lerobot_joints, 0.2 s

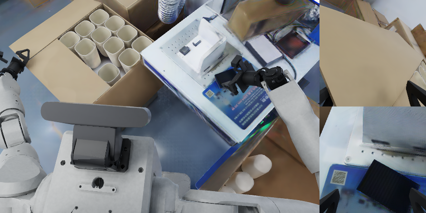R joints -2 -74 12 108 -40 -31 42, 539 -344 91, 40 57 -72, 84 -55 4, 89. L joints 29 37 15 -27 48 24 36, 691 745 -83, 95 -4 -30, 20 -68 71, 90. Camera 34 -129 950, 37 8 -93, 10 -99 -4
{"right_j1.pos": -1.9, "right_j2.pos": -73.9, "right_j3.pos": 12.4, "right_j4.pos": 108.2, "right_j5.pos": -40.4, "right_j6.pos": -31.1, "right_j7.pos": 42.0, "right_grip.pos": 99, "left_j1.pos": 29.3, "left_j2.pos": 36.6, "left_j3.pos": 14.9, "left_j4.pos": -27.0, "left_j5.pos": 48.5, "left_j6.pos": 23.7, "left_j7.pos": 36.3, "left_grip.pos": 100}

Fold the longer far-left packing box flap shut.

{"right_j1.pos": -1.9, "right_j2.pos": -73.9, "right_j3.pos": 12.4, "right_j4.pos": 108.2, "right_j5.pos": -40.4, "right_j6.pos": -31.1, "right_j7.pos": 42.0, "right_grip.pos": 100, "left_j1.pos": 29.3, "left_j2.pos": 37.5, "left_j3.pos": 14.8, "left_j4.pos": -29.0, "left_j5.pos": 48.4, "left_j6.pos": 22.0, "left_j7.pos": 40.9, "left_grip.pos": 100}
